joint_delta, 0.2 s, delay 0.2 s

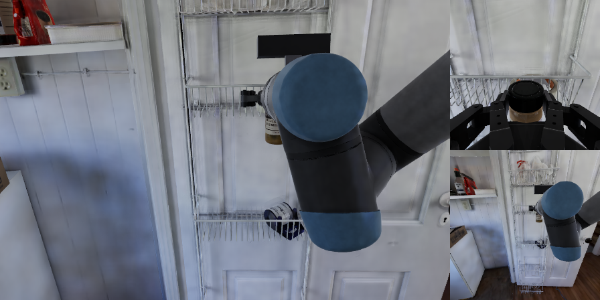R joints -143 -62 112 -211 -140 15, 541 335 282, 94 -26 -21, -26 -96 0, 41. Camera 34 546 398, 91 -20 -37, -23 -97 -3

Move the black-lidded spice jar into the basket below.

R508543491468493504460
